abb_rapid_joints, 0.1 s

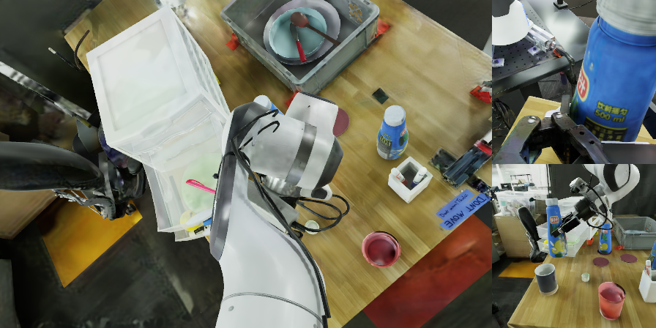R joints -23 43 21 -80 11 67 30, 484 35 245, -77 40 -50, 49 87 -6, 66. Camera 467 -203 979, 26 35 -90, 11 -94 -33
MoveAbsJ [-22.7,43.4,21.4,-79.9,10.5,67.5,29.9], vmax, fine, tool0;
g_MoveTo 65.9;

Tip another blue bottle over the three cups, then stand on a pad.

MoveAbsJ [-22.7,43.9,22.4,-78.9,8.9,65.3,25.4], vmax, fine, tool0;
g_MoveTo 26.2;
